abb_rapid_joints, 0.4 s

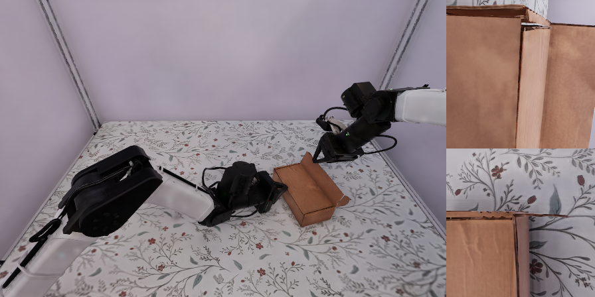R joints 12 108 83 -45 -16 1, 409 -260 118, 28 34 -90, 28 -92 -26, 46. L joints -55 144 88 41 6 -89, 358 -149 57, 46 -85 -26, 13 -23 97, 0. Camera -91 8 578, 77 2 -64, 2 -100 -2
T_ROB_R: MoveAbsJ [12.3,107.6,82.9,-44.8,-16.3,1.2], vmax, fine, tool0;
T_ROB_R: g_MoveTo 46.1;
T_ROB_L: MoveAbsJ [-55.1,143.9,88.0,40.5,5.9,-89.1], vmax, fine, tool0;
T_ROB_L: g_MoveTo 0.0;

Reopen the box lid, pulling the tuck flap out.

T_ROB_R: MoveAbsJ [13.2,109.7,81.8,-39.8,-15.8,2.7], vmax, fine, tool0;
T_ROB_R: g_MoveTo 24.6;
T_ROB_L: MoveAbsJ [-55.1,144.0,87.9,39.3,6.1,-89.1], vmax, fine, tool0;
